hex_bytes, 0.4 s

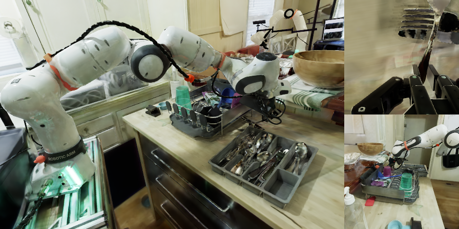R 408 458 802, 23 93 30, -51 -14 85, 15. Camera 495, -4 44 90, 100 10 0

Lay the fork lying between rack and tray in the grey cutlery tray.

7EF7F47B2800800800FFF
